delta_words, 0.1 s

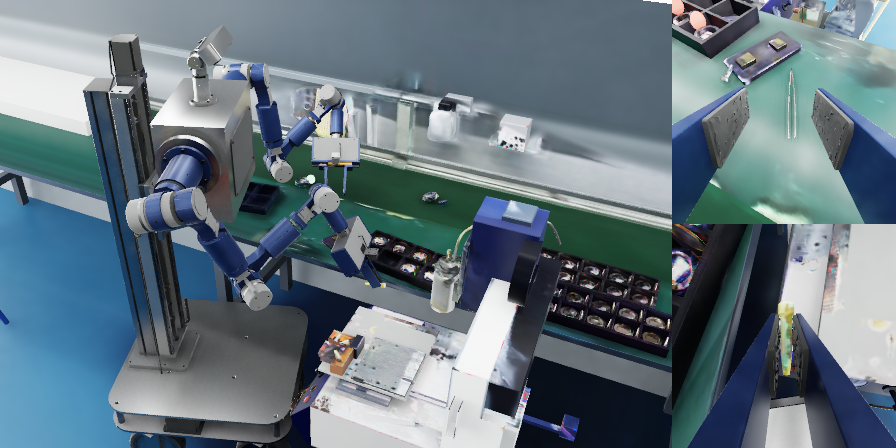R 108 1197 1475, 50 86 -9, -26 4 -96, 9. L -3 1160 1886, -2 64 -77, -100 0 3, 50. Camera 1296, 0 56 83, 100 0 0

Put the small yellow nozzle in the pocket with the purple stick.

R right 1 up 20 away 96 tipaway 1 ccw 13 tipright 1 close 9 L right 0 open 1
